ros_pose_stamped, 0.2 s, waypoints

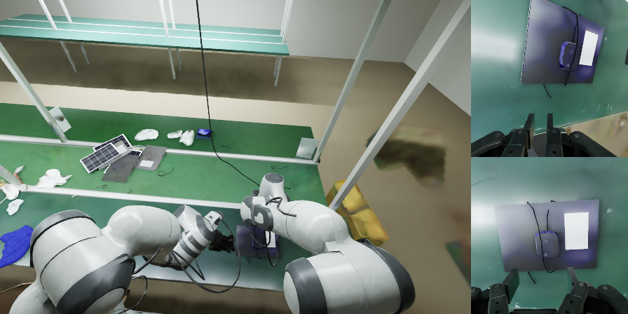R 425 -179 161, -8 1 -100, -1 -100 0, 63. L 326 -42 128, 0 -58 -81, 17 -80 58, 18. Camera -53 -59 1114, 70 3 -71, 8 -100 4
right_pose: {position: {x: 0.4251, y: -0.1790, z: 0.1608}, orientation: {x: -0.999, y: 0.003, z: 0.039, w: 0.002}}
right_gripper: {position: 0.0626}
left_pose: {position: {x: 0.3265, y: -0.0417, z: 0.1278}, orientation: {x: 0.949, y: 0.080, z: -0.025, w: 0.305}}
left_gripper: {position: 0.0179}

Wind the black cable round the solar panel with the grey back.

finished: true
